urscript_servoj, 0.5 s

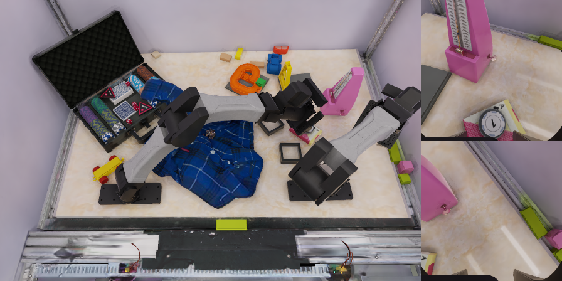R joints -53 51 42 -50 -9 -15, 130 -450 115, 43 -31 -85, -59 -81 0, 64. L joints -69 134 108 -11 -1 -1, 219 -273 73, 29 -74 -60, -93 -37 0, 62. Camera -325 20 950, 48 2 -88, -1 -100 -3
servoj([-0.9264, 0.8906, 0.7338, -0.8761, -0.1619, -0.2539]) # right
rq_move(35) # right
servoj([-1.2113, 2.3383, 1.8811, -0.1870, -0.0142, -0.0119]) # left
rq_move(41) # left

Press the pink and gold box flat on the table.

servoj([-1.2273, 2.0081, 1.5740, -0.2258, -0.1047, -0.0846]) # left
rq_move(42) # left
